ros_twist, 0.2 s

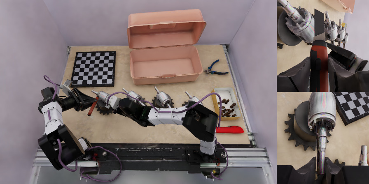R 244 149 96, 55 67 -49, 83 -43 35, 16. L 236 275 161, 58 -69 -43, 15 -43 89, 31. Camera -145 12 977, 47 3 -88, 2 -100 -3

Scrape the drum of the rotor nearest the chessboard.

right_twist: {linear: {x: 0.000, y: 0.000, z: 0.000}, angular: {x: 0.00, y: 0.00, z: 0.00}}
right_gripper: {position: 0.000}
left_twist: {linear: {x: 0.003, y: 0.002, z: -0.006}, angular: {x: -0.05, y: 0.03, z: -0.02}}
left_gripper: {position: 0.000}
